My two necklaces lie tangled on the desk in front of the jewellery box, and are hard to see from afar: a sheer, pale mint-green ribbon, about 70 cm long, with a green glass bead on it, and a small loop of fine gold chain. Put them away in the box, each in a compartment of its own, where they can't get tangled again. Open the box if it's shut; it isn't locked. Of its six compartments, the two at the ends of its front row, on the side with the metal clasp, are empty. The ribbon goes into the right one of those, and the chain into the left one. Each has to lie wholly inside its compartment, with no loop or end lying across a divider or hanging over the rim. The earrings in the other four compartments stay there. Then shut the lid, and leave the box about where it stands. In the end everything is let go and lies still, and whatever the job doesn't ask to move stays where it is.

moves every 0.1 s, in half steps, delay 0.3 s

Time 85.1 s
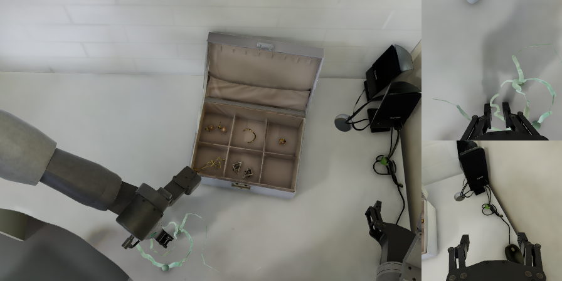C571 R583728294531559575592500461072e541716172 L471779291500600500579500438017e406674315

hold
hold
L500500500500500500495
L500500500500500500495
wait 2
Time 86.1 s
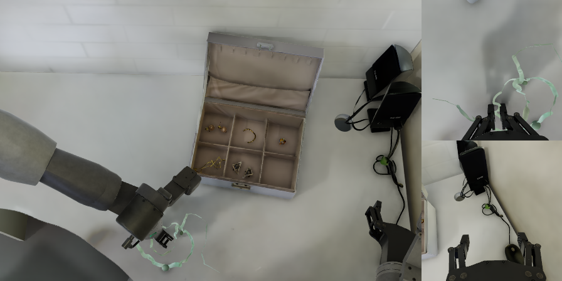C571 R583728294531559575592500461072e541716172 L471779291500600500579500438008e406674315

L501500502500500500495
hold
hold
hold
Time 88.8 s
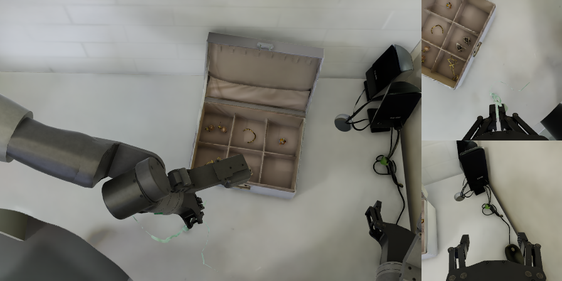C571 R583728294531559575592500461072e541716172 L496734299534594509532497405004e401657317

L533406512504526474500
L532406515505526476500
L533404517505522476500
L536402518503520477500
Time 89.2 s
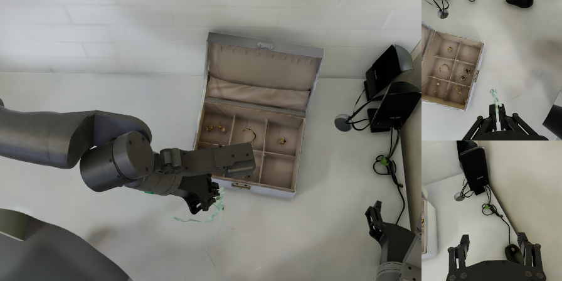C571 R583728294531559575592500461072e541716172 L504714301552585504512497401004e394654314

L536404518502518478500
L539402521499516477500
L543410519500512478500
L545418520499510483500
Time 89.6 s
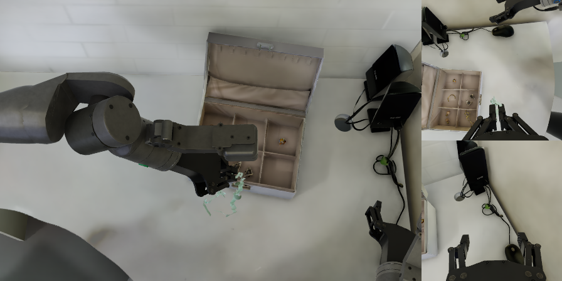C571 R583728294531559575592500461072e541716172 L511695303565576495493499400004e391651312

L549436519499508487500
L552448521501504491500
L540468514
L526484511e520476507
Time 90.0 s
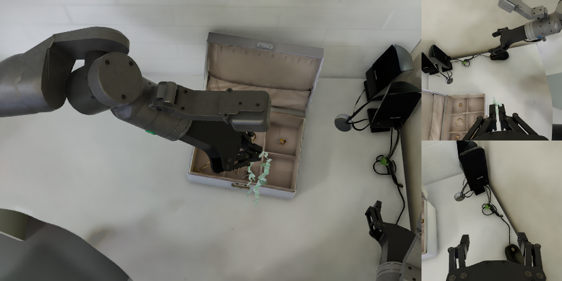C571 R583728294531559575592500461072e541716172 L520678306574566488484500401004e394648314

L516492508e512476504
L512494508
L512496504
L508498503
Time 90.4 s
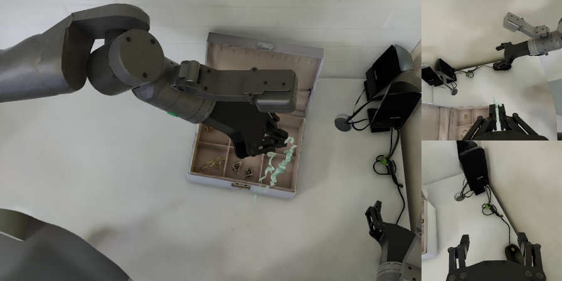C571 R583728294531559575592500461072e541716172 L527672308576564487483500402004e400646317

L508500503
L509500505
L509498505e504480498
L506498504e501476497
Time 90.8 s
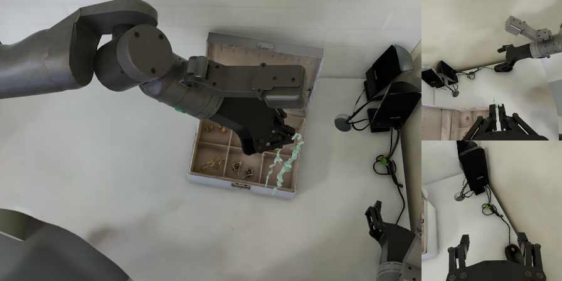C571 R583728294531559575592500461072e541716172 L529671309576564487482501402004e402644317

L502500504
hold
hold
hold
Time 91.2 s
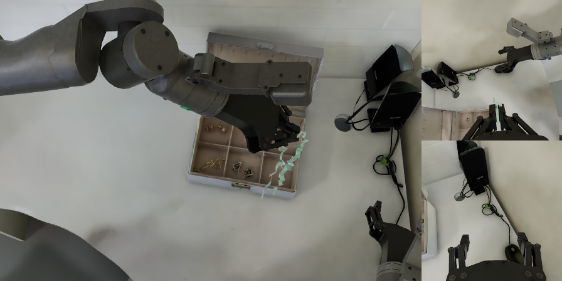C571 R583728294531559575592500461072e541716172 L531670309576564487483501402004e403641317

hold
hold
hold
hold
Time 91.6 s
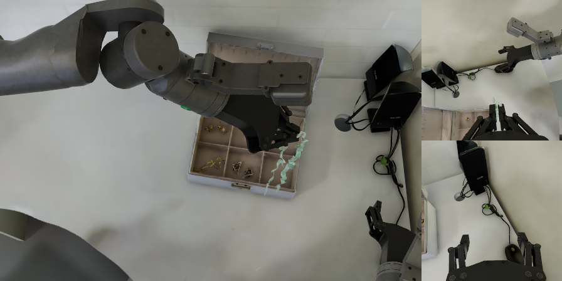C571 R583728294531559575592500461072e541716172 L531670309576564487483501402004e403641317

hold
hold
hold
hold
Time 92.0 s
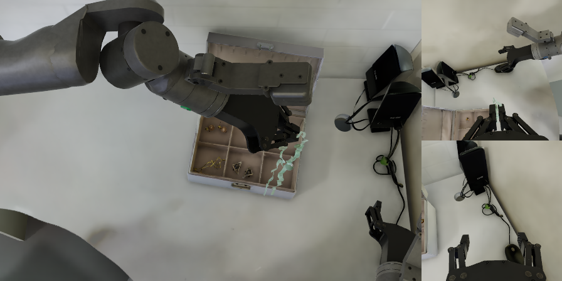C571 R583728294531559575592500461072e541716172 L530670309576564487483500402004e403641317

hold
hold
hold
hold
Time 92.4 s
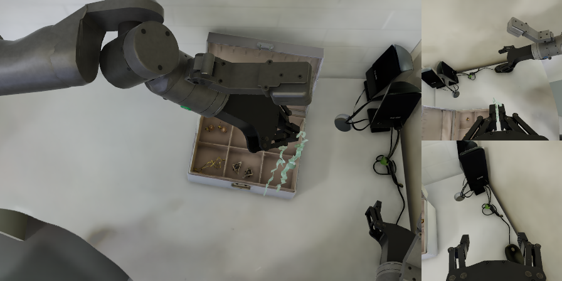C571 R583728294531559575592500461072e541716172 L530670310576564487483500402004e403641317

hold
hold
hold
hold
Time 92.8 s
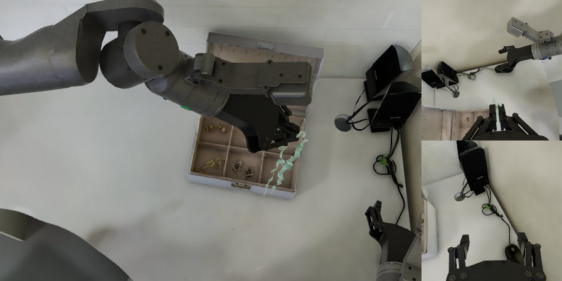C571 R583728294531559575592500461072e541716172 L530670310576564487483500402004e403641317

hold
hold
hold
hold
